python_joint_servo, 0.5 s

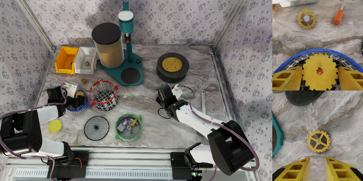R joints 30 79 38 -12 16 68, 311 -179 70, 63 4 -78, -53 -71 -47, 19. L joints 10 87 27 13 22 20, 341 310 33, 69 -24 -68, -31 -95 2, 49. Camera -84 -49 877, 48 2 -88, 1 -100 -2
right.servo_j([0.523, 1.383, 0.656, -0.209, 0.273, 1.186])
right.gripper.move(0.019)
left.servo_j([0.167, 1.512, 0.467, 0.226, 0.383, 0.353])
left.gripper.move(0.049)

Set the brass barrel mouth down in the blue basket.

left.servo_j([0.166, 1.517, 0.471, 0.217, 0.382, 0.356])
left.gripper.move(0.062)
